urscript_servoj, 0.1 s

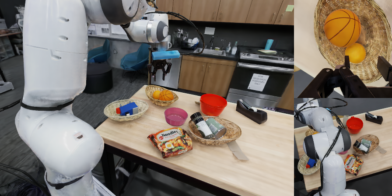R joints -1 14 10 -103 -6 118 -35, 627 79 153, 2 -5 -100, -72 69 -5, 51. Camera -109 -322 497, 73 48 -49, 56 -83 2
servoj([-0.0221, 0.2441, 0.1795, -1.7907, -0.1040, 2.0659, -0.6027])
rq_move(109)

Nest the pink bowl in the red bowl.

servoj([-0.0692, 0.1106, 0.1704, -1.9909, -0.0543, 2.1439, -0.7088])
rq_move(119)
